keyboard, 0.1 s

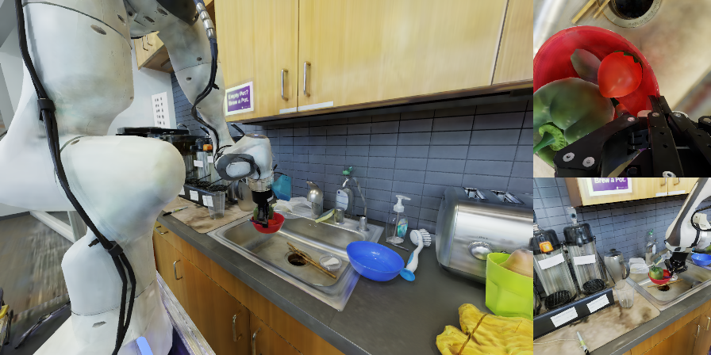R -13 314 659, 5 96 26, -15 27 -95, 3. Camera 367, 0 19 98, 100 2 0

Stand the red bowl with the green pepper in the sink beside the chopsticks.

> f16 w3 x3
